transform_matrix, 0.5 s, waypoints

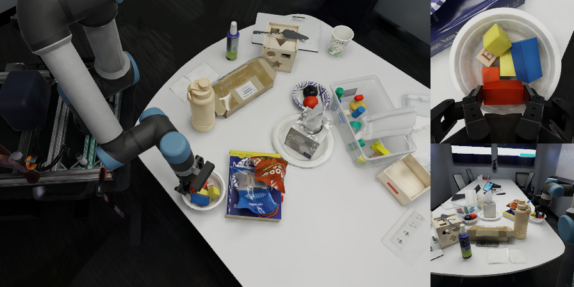R 371 -294 71, 12 1 -99, -56 -82 -8, 55. Camera 421 -687 1116, 3 46 -89, 100 -6 0
matrix: 0.818 -0.563 0.119 0.371 -0.568 -0.823 0.009 -0.294 0.093 -0.075 -0.993 0.071; gripper: 0.055

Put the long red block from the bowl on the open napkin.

matrix: 0.822 -0.557 0.118 0.371 -0.563 -0.826 0.025 -0.293 0.084 -0.087 -0.993 0.067; gripper: 0.015
